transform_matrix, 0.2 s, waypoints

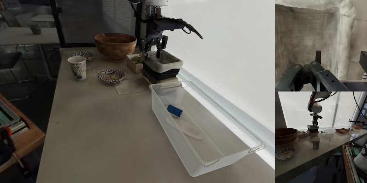R 596 -416 162, 5 -3 -100, -87 49 -6, 64. Camera 21 -691 396, 71 42 -57, 55 -83 8
matrix: -0.486 -0.872 0.054 0.596 -0.874 0.485 -0.028 -0.416 -0.002 -0.061 -0.998 0.162; gripper: 0.064

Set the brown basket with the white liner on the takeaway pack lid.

matrix: -0.485 -0.873 0.053 0.579 -0.875 0.484 -0.026 -0.405 -0.003 -0.059 -0.998 0.222
